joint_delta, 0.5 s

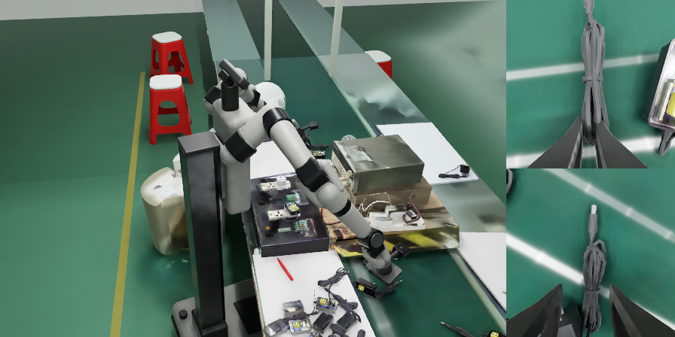R joints -40 75 -73 -68 65 11 -24, 383 -526 53, 37 9 -92, 24 -97 0, 39. L joints -37 36 -47 -37 44 5 -29, 592 384 19, 60 -24 -77, -38 -93 -1, 10. Torso joints 705. Base. Camera -473 -1369 1277, 33 76 -56, 92 -39 0

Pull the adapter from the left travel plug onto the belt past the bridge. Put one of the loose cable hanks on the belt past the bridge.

R500500500500500500500501 L501499501498496500497490 B500500500
